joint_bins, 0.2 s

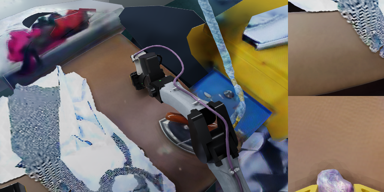R joints 5 156 128 -9 0 0, 692 -165 16, 79 7 -61, 9 -100 0, 21. L joints 14 77 98 -84 7 12, 272 277 306, 47 -1 -88, 0 -100 1, 93. Camera 76 50 805, 53 -21 -82, -36 -93 0

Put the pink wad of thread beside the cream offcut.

128 129 126 132 128 128 0 128 128 128 128 128 128 255
